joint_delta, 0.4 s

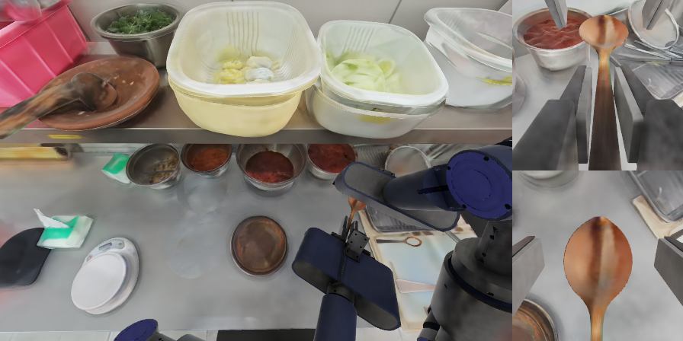R joints 145 -111 -96 -91 -38 130 38, 480 -140 261, 36 -23 -90, -53 -85 0, 64. L joints 54 100 -21 -102 23 85 -56, 419 -98 252, 76 -48 -44, -53 -85 1, 13. Camera 299 115 665, 54 -1 -84, -1 -100 1

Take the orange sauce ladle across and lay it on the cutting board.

R500500500500500500500501 L483498502497487509498487
